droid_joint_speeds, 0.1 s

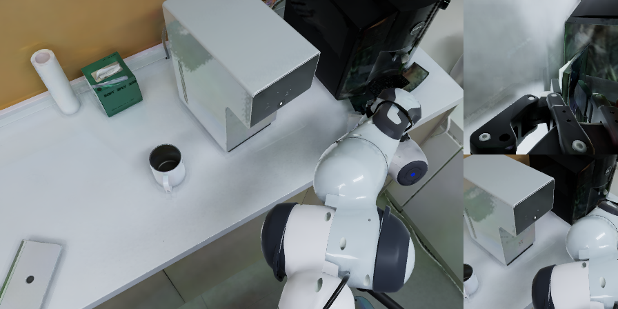R joints -34 53 -21 -84 122 151 -33, 556 -634 39, 75 -39 -54, 48 -24 84, 19. Camera 155 26 1019, 41 -23 -88, -48 -88 0

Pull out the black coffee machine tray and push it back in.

[0.02, 0.10, 0.02, 0.17, -0.04, 0.06, 0.10, 1.00]
